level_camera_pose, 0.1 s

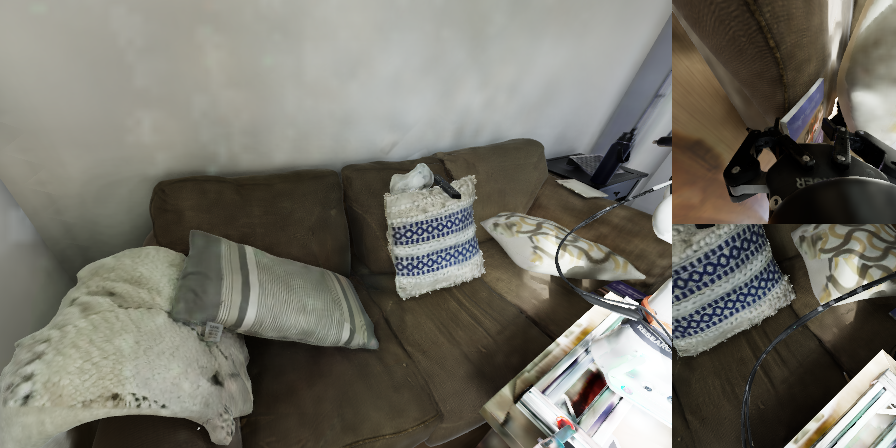R 1115 808 643, -2 62 78, -1 -78 62, 75. Camera 986, 2 56 83, 100 -4 0
R779702411498562578499422562075

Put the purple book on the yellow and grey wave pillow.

R781704411499561579499421561035
